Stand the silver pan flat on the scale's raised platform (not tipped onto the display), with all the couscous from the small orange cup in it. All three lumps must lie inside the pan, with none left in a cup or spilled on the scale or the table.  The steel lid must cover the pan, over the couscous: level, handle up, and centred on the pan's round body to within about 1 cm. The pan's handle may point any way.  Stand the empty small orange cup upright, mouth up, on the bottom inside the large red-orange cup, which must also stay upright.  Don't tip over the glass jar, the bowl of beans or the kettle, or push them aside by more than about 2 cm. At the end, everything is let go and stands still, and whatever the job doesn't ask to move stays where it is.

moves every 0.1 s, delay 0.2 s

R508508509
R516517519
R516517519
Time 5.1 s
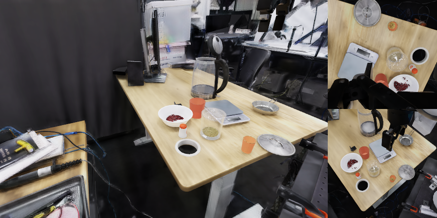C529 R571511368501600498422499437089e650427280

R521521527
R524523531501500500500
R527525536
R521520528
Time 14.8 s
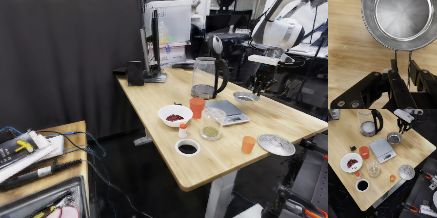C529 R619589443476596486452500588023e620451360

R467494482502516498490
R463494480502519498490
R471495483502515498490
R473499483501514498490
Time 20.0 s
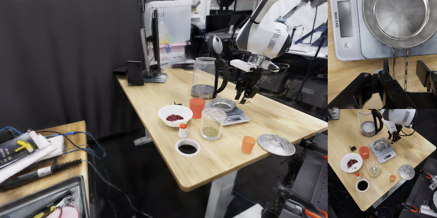C529 R594590431472596494483501599046e612445352

R498472452498485512500
R493480449498485513479
R488484447497484514479
R487487453497486512482
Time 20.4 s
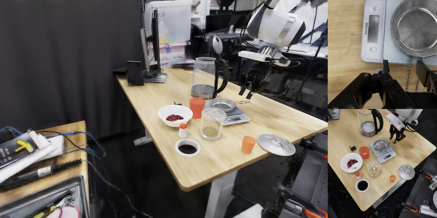C529 R594581422462591485469502595044e617439346

R487489453496486513492
R485489452496485514500
R487490457497488512500
R487492455496487512500
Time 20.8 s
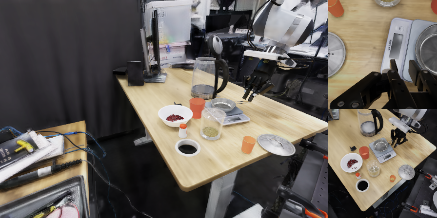C529 R591579409455585474454503589024e620436343

R485493453495486513500
R486494458495488511500
R486496457494487511500
R486499454493486511500
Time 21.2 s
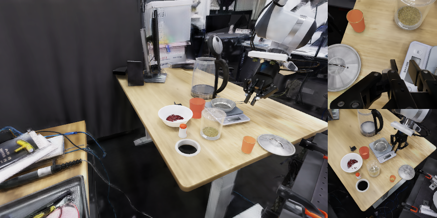C529 R587577397449577461441502581024e621436343

R488501460494487510500
R488506459493487509500
R489508460492487508500
R490509461492487508500
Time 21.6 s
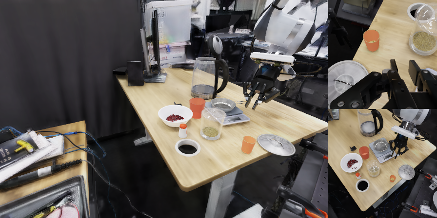C529 R582576385447568449431501573024e621437344

R494508472494490505500
R496509479496492503500
R496509484498494502500
R496508485499495501500
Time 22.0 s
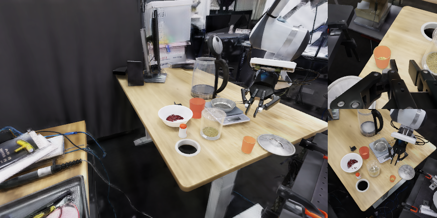C529 R578578375448559439424500565024e619439347

R497508486499496501500
R497507487499496501500
R498507487499497500500
R497506488
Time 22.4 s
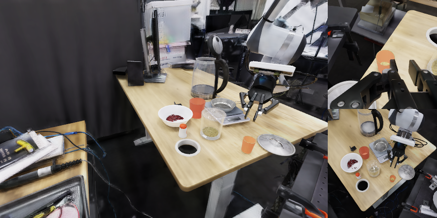C529 R577580372449557436422500562024e618441349

R497506488500497500500
R497506488
R498505490
R499505491
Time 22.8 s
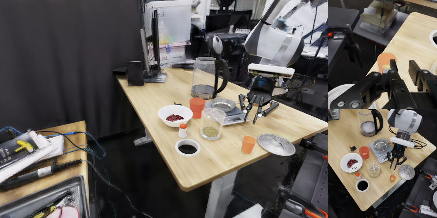C529 R576581369450556434420500561024e617441350

R500504493
R501504494
R501503494
R501503494
R501503494
R500503496
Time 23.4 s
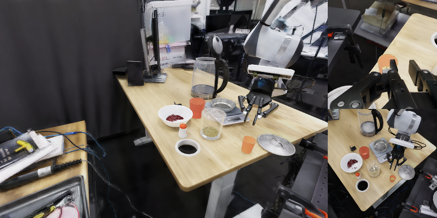C529 R575581368450555433420500560024e617442350

R500502499
hold
hold
R500498501
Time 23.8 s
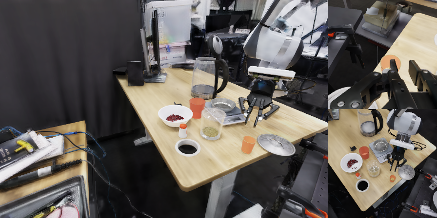C529 R575582367451556433419501559024e616442350

R500498501
R500498500
hold
hold
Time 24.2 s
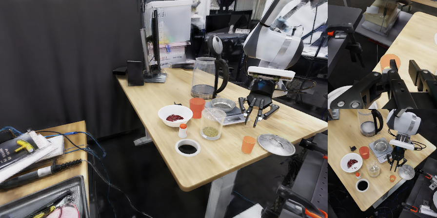C529 R575582367452556433419500559024e616442350

hold
hold
hold
R495505496
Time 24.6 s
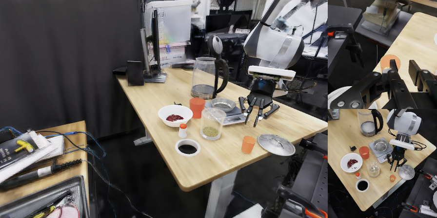C529 R575582367451557433419500559024e617441349

R490509490
R485513484
R482516480
R485519482
R488520486
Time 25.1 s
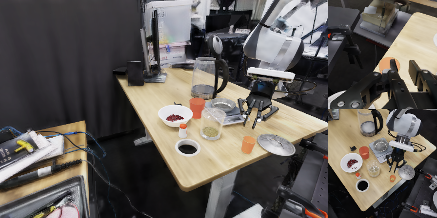C529 R573583365450557434420500560024e616441349

R493521492
R497521496
R498517499
R498513500
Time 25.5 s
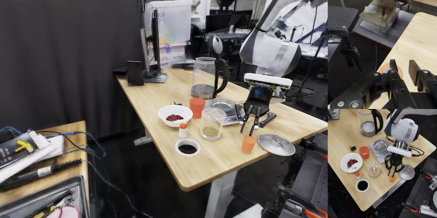C529 R570587360451557434420500560024e614442349

R497509501
R497507502
R496506503499499501476
R496506503499499501476
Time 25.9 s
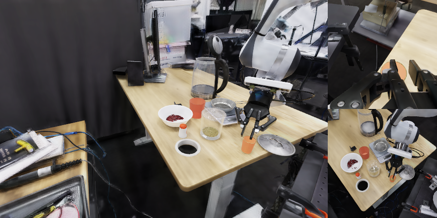C529 R570589359451557434420501560024e613444351

R497505503499500501479
R498503502499500501489
hold
hold
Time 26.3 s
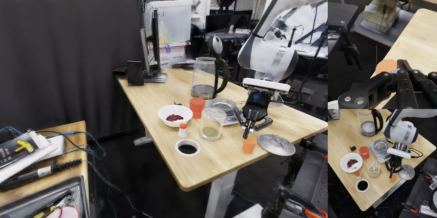C529 R569591360451557434420500559002e612445352

hold
hold
hold
hold
hold
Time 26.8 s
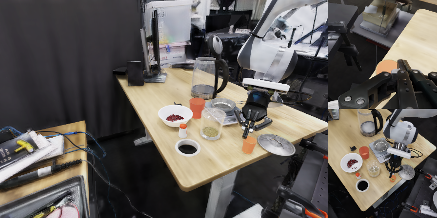C529 R569591360451556433420500560002e612445353

R500489500
R500478500
R501467505505494498499
R502457509510489496499
R504451514515484494499
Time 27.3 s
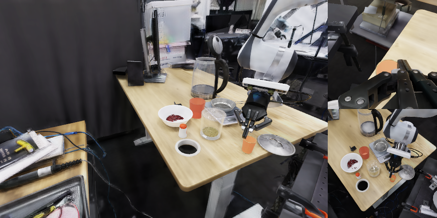C529 R569590361450556434420500560002e613445352

R504450517518482493499
R504454521520481492499
R505461524521481492499
R506467527522482493499
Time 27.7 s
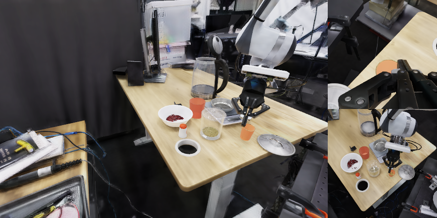C529 R569581367460565435412493547002e614439344

R506472530522483494499
R506476533522483495499
R505479534523483496499
R504482536523482499499
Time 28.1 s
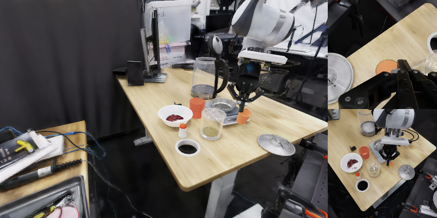C529 R569573377474579445405488528002e615433336

R502484537523481500499
R501488538523481502499
R501490539523481503499
R499493539522481505499
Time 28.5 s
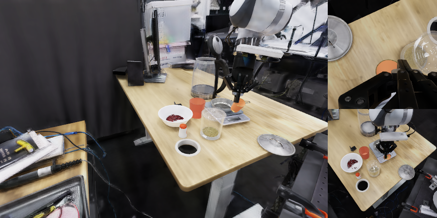C529 R568570389481590460402484509002e616431332

R499495539522480506499
R498498539521481507499
R497502539521481508499
R496507539520482509499
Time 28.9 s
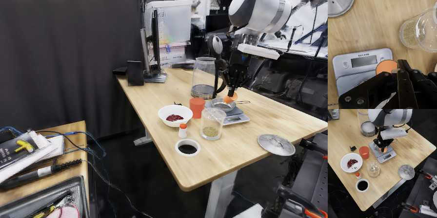C529 R567570402481595477403478487002e616431332

R495510539519482511499
R495512538518484512499
R494511535515485512499
R494508531513487510499
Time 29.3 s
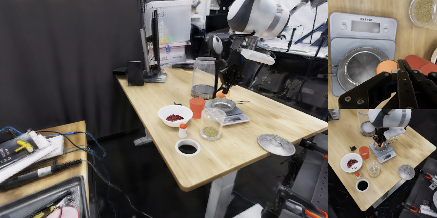C529 R566572414474596492410473466002e615433335

R494505527511490509499
R494502523509492508499
R494500519507493507499
R495499516506494505499
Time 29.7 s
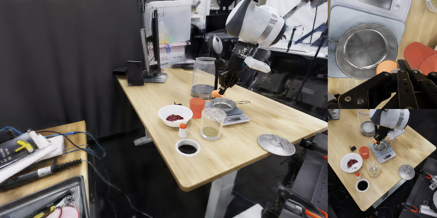C529 R565577422465594500418469452002e615436341

R495498514506495504499
R495498512506496504499
R495498511505496504499
R496498511505496504499
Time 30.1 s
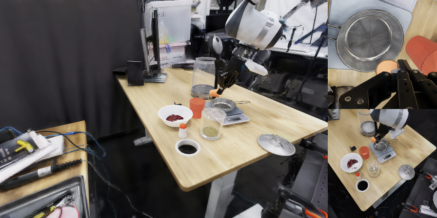C529 R565578427460591502422467446002e616439345

R497496509504497503499
R498495507504498502499
R498494504503499501499
R497493502
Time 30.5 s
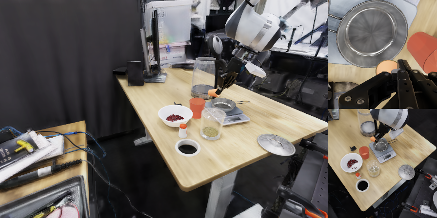C529 R564579429456590503425466443002e616440348

R497493501
R498493501
R499494501
R500494500
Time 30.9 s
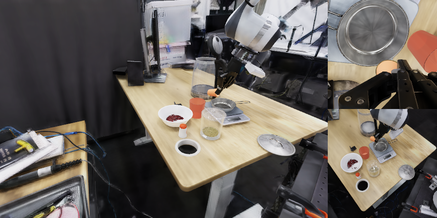C529 R564579430456590504426466442002e616440348

R501495499
R501495498
R501496498
R501498497
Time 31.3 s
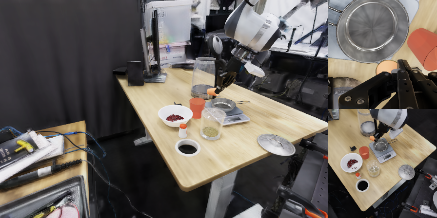C529 R563579430456589505426466442002e616440348

R502500496
R502501496
R502501496
R501500498
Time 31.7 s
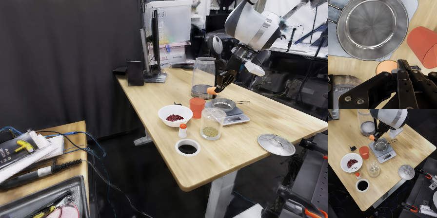C529 R563578431455589505426467442002e617440347

hold
hold
hold
hold
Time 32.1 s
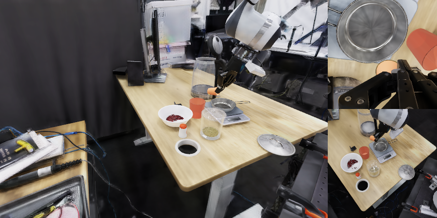C529 R564578430456589505426467442002e617439347

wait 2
R501505499505500505499
R501510498510500510499
R504514497515500514499
R507518497517500515499
R506516501513499510499
R505515503514499510499
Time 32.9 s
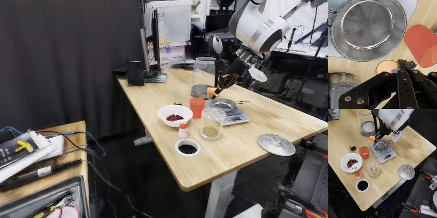C529 R563579428446583514429464439002e619439348

R501513504515499512499
R498511502515499514499
R498510502515499514499
R500509503514499514499
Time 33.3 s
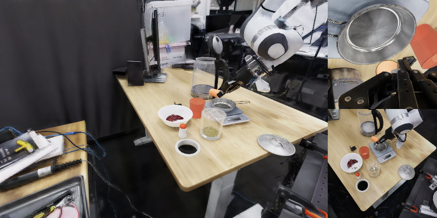C529 R565582427437574525433466434002e624441351

R500508503514499514499
R500507503514500513499
R501507503514500513499
R501506502514500513499
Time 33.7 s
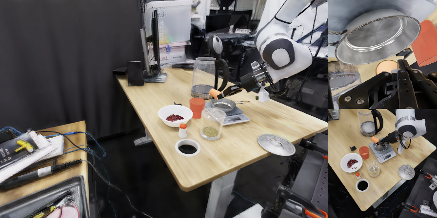C529 R565584427428560534438467429002e628443354

R502506502514500513499
R502505503510500510499
R502505503506501506499
R500504504503501503499e499508507
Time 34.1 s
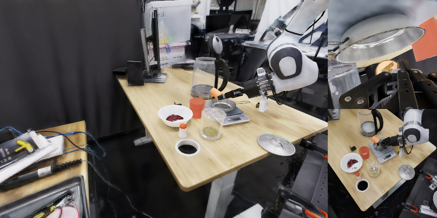C529 R566584426421546541443469424002e632446358

R498502504
R497502503
R497503502
R497503502
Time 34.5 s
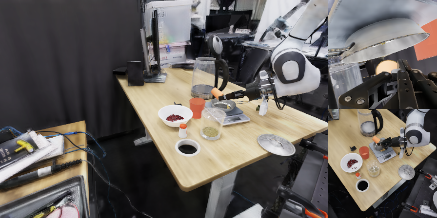C529 R567585427420542543443470424002e633448359

R498504502
R499503502
R500503502
R500502503
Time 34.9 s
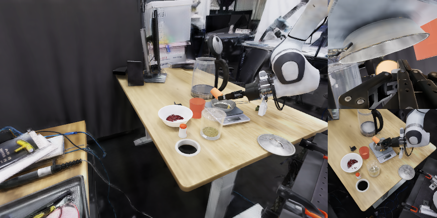C529 R566585427420541543443470423002e632448359

R500501503
hold
hold
hold
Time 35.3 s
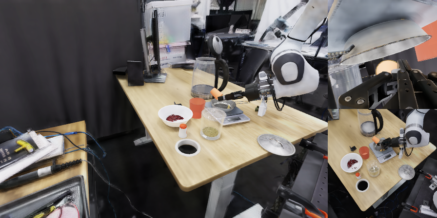C529 R566585427420541543443470424002e632448360

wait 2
R500490499499499499499
R499481499498498497499
R498476499495496490499
R496472497491494483499
R493469495487492478499
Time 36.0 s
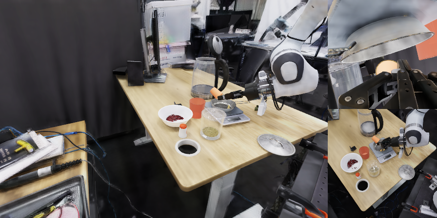C529 R566584428420541544443471423002e631448359

R491467495486492476499
R490468495486493475499
R492472496487494475499
R493477496488496475499
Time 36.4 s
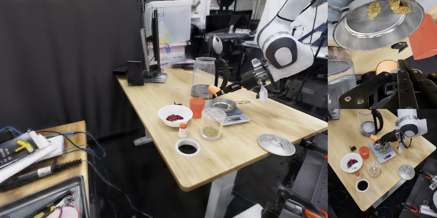C529 R563579428427560532444473421002e626441351

R493480497488497475499
R493482498488497475499
R492482498489498474499
R492482499489499474499
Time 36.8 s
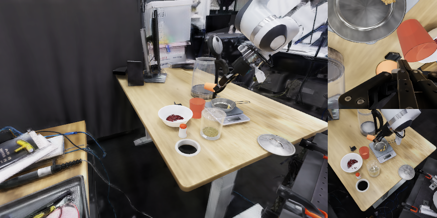C529 R559573426441579517445476420002e621437344

R491482499490499474499
R489483497489499474499
R489484497489499475499
R490485499489500475499
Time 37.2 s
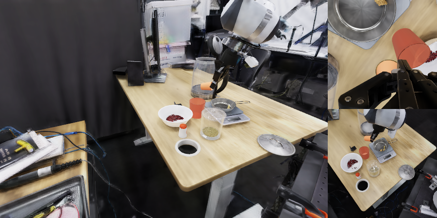C529 R555569425463593504445481419002e615436340

R489488501489500474499
R488492503489500474499
R486496504489500473499
R486499506490501473499
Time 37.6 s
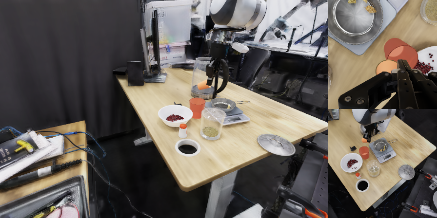C529 R550564421486599491444485419002e609437339

R485500507490501472499
R485501509491501472499
R485501510491501472499
R485502512492501473499
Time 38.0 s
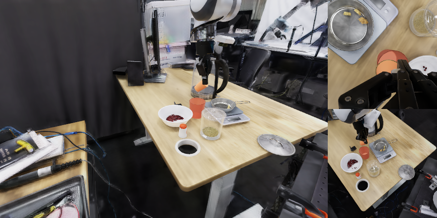C529 R545563417510597478443487419002e601444344

R487503513494501475499
R489503515496502478499
R494503516499502484499
R496502516499503486499
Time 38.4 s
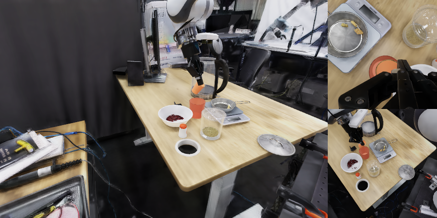C529 R540562415532589467443491418002e590458351

R497500515499503487499
R497498514499503486499
R495500513500502485499
R495502513501502487499
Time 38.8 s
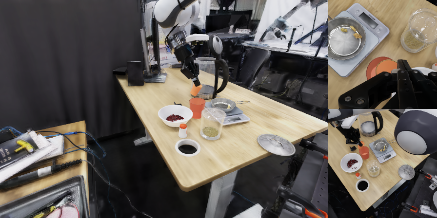C529 R537563415542582462442492419002e583472355

R497504514503502490499
R497504517506502494499
R499498519508502497499e498537505
R503494516507503497499e500519504
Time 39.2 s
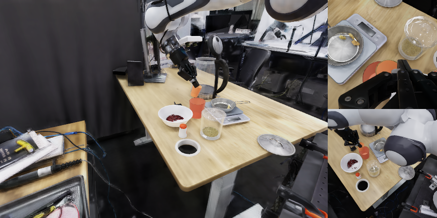C529 R536564414551575458442493419002e578490358

R504495512505503498499e502509503
R501497508503503500499e502503503
R498497505503502501499e502498502
R497496503502502501499e502493501
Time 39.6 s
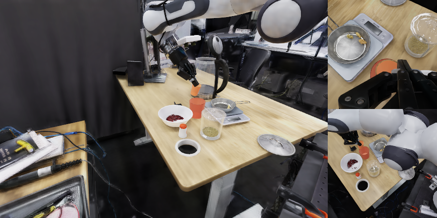C529 R537564417553575461442499418002e577498359

R498496501e502489500
R499497500e501487500
R500498499e502487500
Re501487500
